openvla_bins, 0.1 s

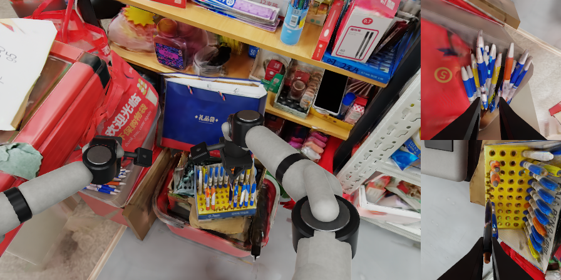R 59 90 933, -2 75 67, -15 -66 73, 8. L -271 72 952, -21 40 89, 1 92 -40, 19. Camera 970, 2 -49 -87

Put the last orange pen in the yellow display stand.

128 128 130 128 128 128 6 132 132 130 126 129 128 43
